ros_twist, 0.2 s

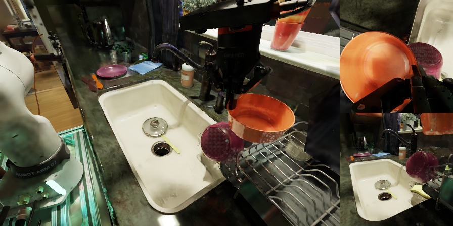R 435 -226 248, -9 -26 -96, -28 93 -23, 4. Camera 180 -415 452, 37 69 -62, 88 -48 0

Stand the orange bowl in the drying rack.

twist: {linear: {x: 0.043, y: -0.277, z: -0.012}, angular: {x: -0.01, y: 0.05, z: 0.15}}
gripper: {position: 0.000}
